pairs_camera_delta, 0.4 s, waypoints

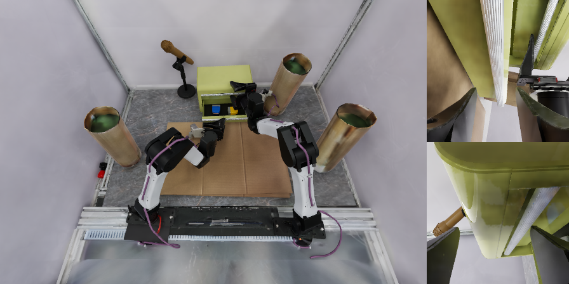R 98 -259 939, -25 -80 55, 6 55 83, 84. L 44 -96 954, 17 -78 61, 1 -62 -79, 43. Camera 853, -3 -49 -87

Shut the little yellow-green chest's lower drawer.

R: position x=-20 y=+10 z=+3 rotation rx=-2.2 ry=-0.6 rz=-2.0 grip=+1 | L: position x=-4 y=-5 z=+2 rotation rx=+0.4 ry=+0.2 rz=-2.1 grip=+1
